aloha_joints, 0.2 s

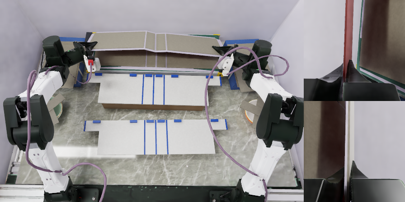R joints -8 128 89 15 -68 -87, 581 -247 167, 47 87 -15, 44 -9 89, 2. L joints 6 123 86 13 57 87, 585 249 183, 59 -78 -21, -42 -8 -90, 3. Camera 6 6 914, 41 1 -91, 2 -100 0
[0.099, 2.138, 1.507, 0.227, 0.990, 1.526, 0.03, -0.142, 2.235, 1.558, 0.258, -1.188, -1.512, 0.03]

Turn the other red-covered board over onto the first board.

[0.102, 2.137, 1.502, 0.215, 0.965, 1.524, 0.00, -0.140, 2.230, 1.558, 0.268, -1.188, -1.511, 0.00]
